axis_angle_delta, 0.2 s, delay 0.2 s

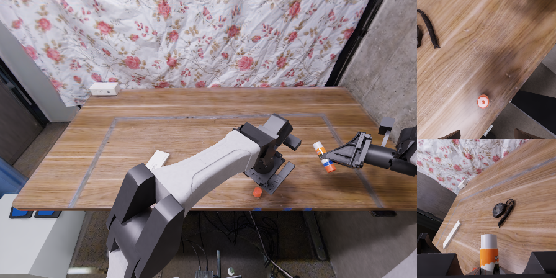R 391 -330 149, 64 71 -28, 35 -60 -72, 23. L 325 -107 115, 29 -37 -88, -76 -65 3, 74. Camera 14 40 643, 69 0 -73, -1 -100 -1

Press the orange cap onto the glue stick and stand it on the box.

right position: -0.8 0.3 2.6; rotation: 0.80 -0.60 0.02 4.5; gripper: 0.0
left position: 0.5 0.1 -2.6; rotation: 0.79 0.16 0.59 3.7; gripper: 7.4
